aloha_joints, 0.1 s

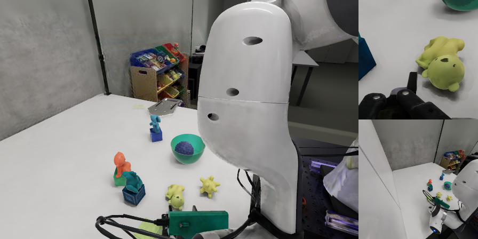R joints 25 59 22 -114 -87 92 6, 440 158 55, 52 -78 -35, -85 -48 -20, 73. Camera 318 479 571, 33 -80 -50, -93 -38 0
[0.437, 1.036, 0.380, -1.998, -1.526, 1.607, 0.097, 0.83]

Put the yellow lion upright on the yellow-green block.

[0.417, 1.023, 0.371, -2.022, -1.571, 1.652, 0.108, 0.84]
